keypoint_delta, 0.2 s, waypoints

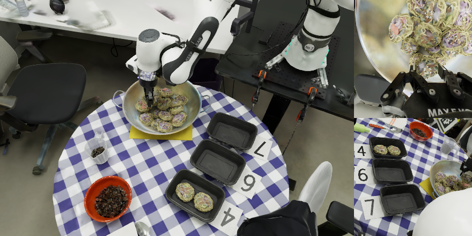R -126 869 748, -10 99 4, 20 6 -98, 56. Camera 958, 0 80 60, 100 0 0

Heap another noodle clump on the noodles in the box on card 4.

R510437500527505461495498535
